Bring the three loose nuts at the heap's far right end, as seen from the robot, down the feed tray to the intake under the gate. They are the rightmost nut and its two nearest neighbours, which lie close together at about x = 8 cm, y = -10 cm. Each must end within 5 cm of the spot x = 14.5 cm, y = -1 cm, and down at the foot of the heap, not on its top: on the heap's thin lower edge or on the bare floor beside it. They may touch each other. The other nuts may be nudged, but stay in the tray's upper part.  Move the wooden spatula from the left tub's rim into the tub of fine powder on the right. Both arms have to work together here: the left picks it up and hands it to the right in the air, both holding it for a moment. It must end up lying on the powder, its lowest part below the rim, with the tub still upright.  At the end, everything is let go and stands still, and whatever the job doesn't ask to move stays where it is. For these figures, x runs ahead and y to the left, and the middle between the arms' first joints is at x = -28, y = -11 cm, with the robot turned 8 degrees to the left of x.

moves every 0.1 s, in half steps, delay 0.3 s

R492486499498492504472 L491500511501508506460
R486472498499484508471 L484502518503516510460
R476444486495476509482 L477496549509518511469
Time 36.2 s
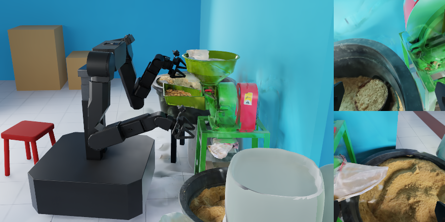C520 R533666635593536491490500401099e416676634 L530620754593537490479527406099e451667793

R470430481493470511500 L467500552508524517490e451410640
R471416477489470509500 L467502566514520517500e434388652
R475414476489470507500 L466504560516526518500
R474418483493468509500 L470506560510524519500
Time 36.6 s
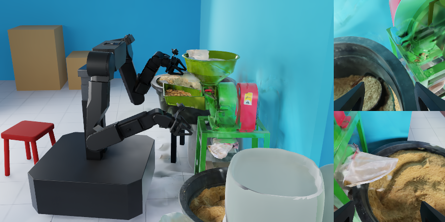C520 R527660636587549510511501401069e416672622 L524620759584547473458524413054e445655809

R474424481491470511500 L477506565508520519500e428394578
R476424480489470509500 L477506567508520521500e431386572
R474426487491470509500e525418391 L473508567512522523500
R477434492489470509461e524406389 L479502565506520519500
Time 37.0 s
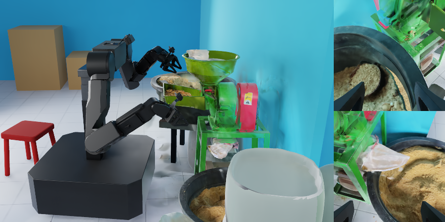C520 R521649635577558527532501405069e419664605 L517620766572557460440523424054e434639827

R476446501483468512461 L479504563504520520500e463426528
R482454522485468510474 L479502565506522519500e469410531
R488460537485468508494e552420440 L475504565509524523500
R489464543483466510500e558408439 L477502565506522521500
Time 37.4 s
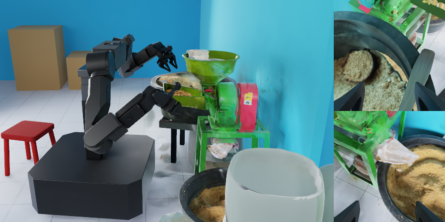C520 R515637633564566539552500415037e425649586 L510621775554569451423518439054e425622836

R486468534477466511500 L477502563504520520500
R491466545483468508500 L476502561504520520500e496418517
R489472551485468510500e575440484 L476502559504522520500e502410516
R492468555487466509500e574414476 L488502541506512515500
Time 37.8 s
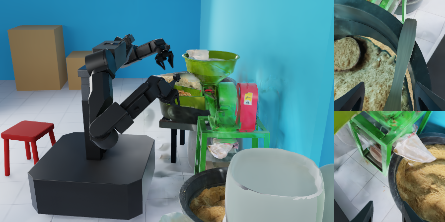C520 R512630641548576544571497429029e436634577 L502622785531579447410508458054e422608840

R488472539481468510500 L508498521
R490472535481468508500 L505498506
R491474543483468510500e572398494 L502498504e496472502
R498478538479470508500e573394502 L502498504e496466502
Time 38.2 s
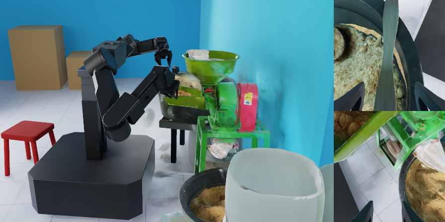C520 R508625651531583546586497449029e450621574 L498622792518583447405500469054e422597842

R501482532476472505500 L499502508
R504494540478472502500 L504494502
R508500551480470498500e578430536 L504496500
R512504553477470494500e577432544 Le498474502
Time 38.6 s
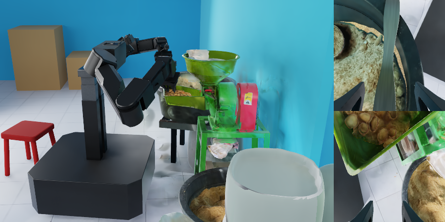C520 R506621659516590540595497469029e464603574 L498623793518583447405499467054e421594843

R515508547475472493500 Le498472502
R515512551475472491500 L498506504
R516512553477470490500e571440563
R517506544477474490500e561436560 L504496498
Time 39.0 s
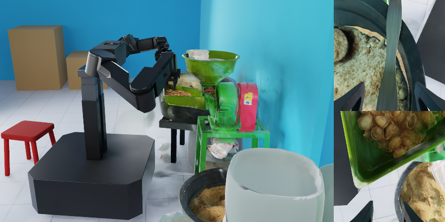C520 R507622669511595529599492490029e478591581 L498623793518582446406499467054e421593843

R518506534479480490500
R513508531483482492500
R508504519492490497500e521452530 Le500480500
R512498515491494495500e515438527 Le500478500
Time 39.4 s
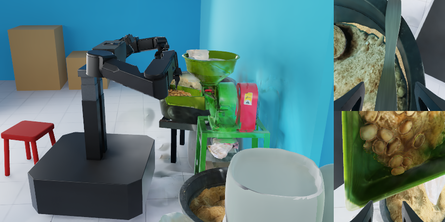C520 R509625677512598517598486511029e489582591 L499622793519582446406501467054e421590843

R515494508487494493500 L496502502
R510502517489492495500
R508504519492490497500e516454535
R508502515492492497500e512440533
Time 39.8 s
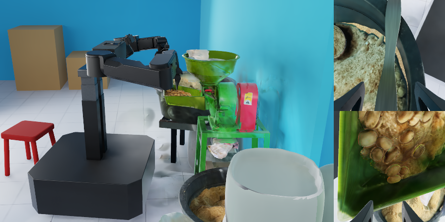C520 R510625681514598512597484518029e493574597 L499623793518583447405500468054e421588843

R513494509489494493500
R509498513493494495500
R505500508496496498500e504468520
R504500504e499470512 Le502488500
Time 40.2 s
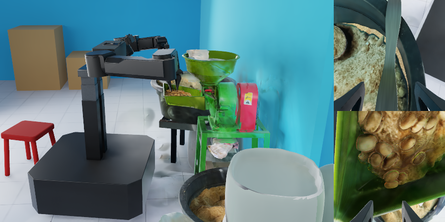C520 R510626684515599508596483525029e496568602 L499622793519582446405501467054e421588843

R510494497 Le502488500
R504496502
R504496504
R502498504
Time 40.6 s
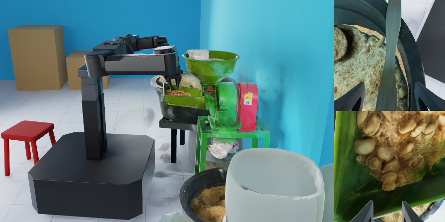C520 R511627684515599506595484527029e496564605 L499622793519582446406500467054e421587843

hold
hold
hold
hold
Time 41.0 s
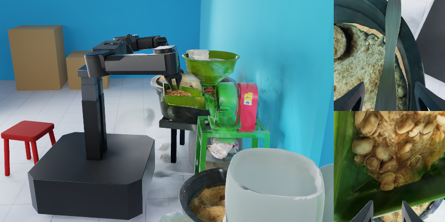C520 R511627685515599506595484527029e497564605 L499622793519582446406500467054e421587843

hold
hold
hold
R504518502492496505500
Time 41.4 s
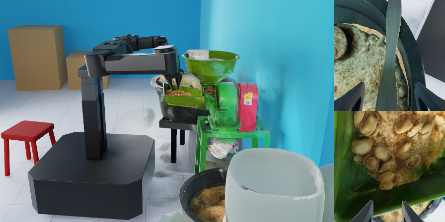C520 R511627685516599506595483527029e497564606 L499622793519582446406501467054e421587843

R508534501487492507500
R508532503489496507500e514474537
R506532501493498507500e508466535
R509524491488498505500
R510524495490498505500
R506526497493500507500e507478529
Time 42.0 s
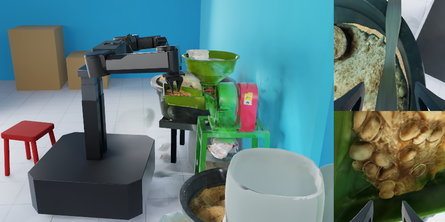C520 R512632685510599500594490533029e500561612 L499622793519582446405501467054e421587843

R502524498494500505500e503472528
R505514491492500501500
R504514496
R502518498
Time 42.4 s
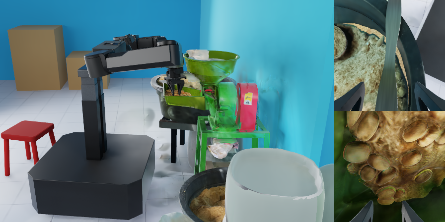C520 R513636685507600495594495534029e500558616 L499622793519582446406501467054e421587843

R500518498e501492512
R496516498e501492512
R499508494
R504500496
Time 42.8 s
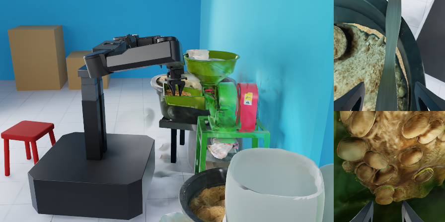C520 R513638686506600497594496534029e501556618 L499622793519582446406501467054e421587843

R502502498
R502500498
hold
hold
